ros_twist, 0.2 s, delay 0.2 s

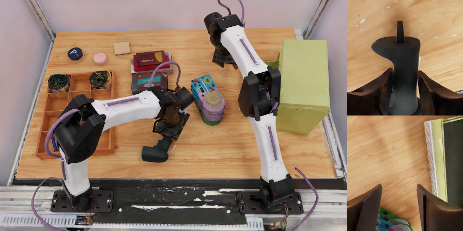R 494 -206 100, 34 -39 -86, -40 -88 24, 50. L 221 20 45, 18 -10 -98, -45 -89 1, 35. Camera -187 -27 936, 48 3 -88, 1 -100 -3

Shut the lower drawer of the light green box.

right_twist: {linear: {x: 0.001, y: -0.009, z: -0.036}, angular: {x: -0.28, y: 0.15, z: 0.19}}
right_gripper: {position: 0.050}
left_twist: {linear: {x: -0.002, y: 0.003, z: -0.024}, angular: {x: 0.00, y: 0.00, z: 0.00}}
left_gripper: {position: 0.000}
